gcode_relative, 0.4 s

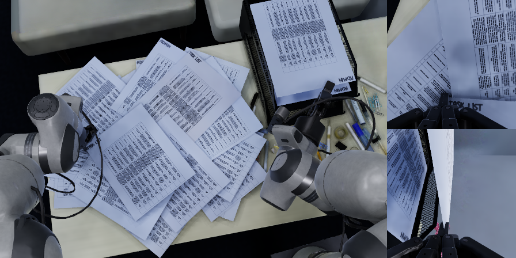R 451 -449 227, 73 -68 -2, 3 0 100, 2. L 523 242 32, 0 -1 -100, 39 -92 0, 0. Camera 145 4 1261, 27 -7 -96, -27 -96 0

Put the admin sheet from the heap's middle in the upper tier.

T1 G91 G1 X0.5 Y-18.5 Z-24.6 A0.2 B3.1 C-0.3 S0.0
T2 G91 G1 X0.0 Y0.0 Z0.0 A0.0 B0.0 C0.0 S0.1
